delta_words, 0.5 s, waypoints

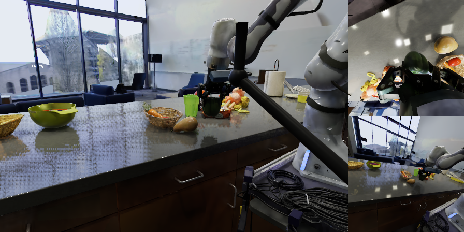R 166 177 919, -4 96 29, -97 3 -24, 74. Camera 279, 0 24 97, 100 0 0

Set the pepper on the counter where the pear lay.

R right 16 down 22 near 4 tipaway 4 ccw 5 tipleft 1 close 40
